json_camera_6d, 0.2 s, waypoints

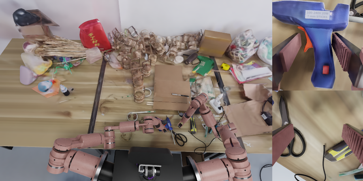R 365 263 1246, 0 55 84, 72 -58 38, 69. L 235 290 1268, 49 34 80, 30 80 -52, 47. Camera 1267, -1 -55 -84
{"right": {"position": [0.365, 0.263, 1.246], "rotation": [-0.695, -0.599, 0.397, 0.719, -0.583, 0.380], "gripper": 0.069}, "left": {"position": [0.235, 0.290, 1.268], "rotation": [0.820, -0.497, -0.283, 0.303, 0.797, -0.522], "gripper": 0.047}}

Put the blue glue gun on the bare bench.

{"right": {"position": [0.365, 0.263, 1.246], "rotation": [-0.696, -0.599, 0.397, 0.718, -0.583, 0.380], "gripper": 0.070}, "left": {"position": [0.235, 0.290, 1.268], "rotation": [0.820, -0.497, -0.283, 0.303, 0.797, -0.522], "gripper": 0.003}}
